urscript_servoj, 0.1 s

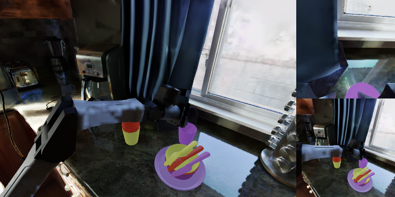R joints -17 133 119 -12 -8 -11, 629 -170 93, 89 -11 -43, -7 -99 11, 43. Camera 131 -381 490, 68 56 -47, 64 -77 2
servoj([-0.2888, 2.3199, 2.0719, -0.2050, -0.1483, -0.1965])
rq_move(107)

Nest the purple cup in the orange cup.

servoj([-0.2904, 2.3276, 2.0595, -0.2088, -0.1492, -0.1976])
rq_move(105)
